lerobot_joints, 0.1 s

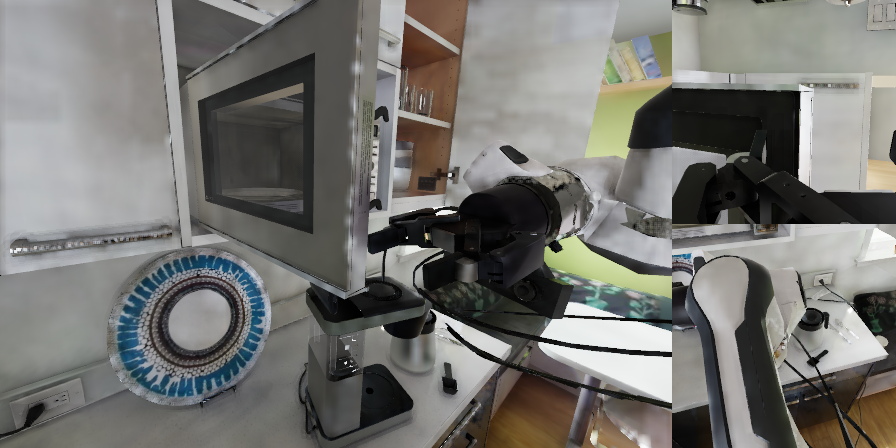R joints -20 -57 36 -134 106 103 -82, 309 443 563, 17 96 -22, -99 17 0, 87. Camera 137 613 647, 83 -52 -21, -53 -85 3
{"j1.pos": -20.3, "j2.pos": -56.7, "j3.pos": 35.5, "j4.pos": -133.6, "j5.pos": 105.8, "j6.pos": 103.0, "j7.pos": -82.3, "grip.pos": 100}

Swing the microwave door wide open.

{"j1.pos": -19.1, "j2.pos": -57.7, "j3.pos": 32.2, "j4.pos": -135.3, "j5.pos": 103.6, "j6.pos": 100.9, "j7.pos": -82.1, "grip.pos": 100}
